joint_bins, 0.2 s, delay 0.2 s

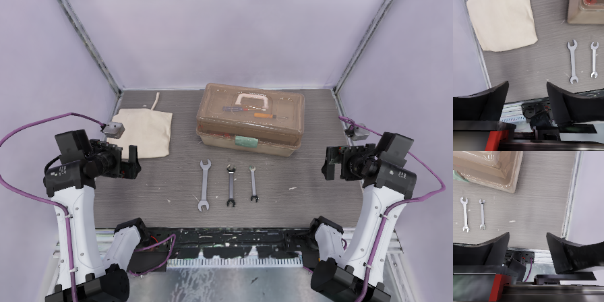R joints -30 49 60 -65 -22 -27, 191 -359 215, 66 6 -75, 8 -100 -1, 90. L joints 19 51 60 -62 18 22, 207 335 218, 65 -11 -75, -17 -98 0, 90. Camera -112 -5 864, 49 1 -87, 0 -100 -1

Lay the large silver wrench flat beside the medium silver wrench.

done
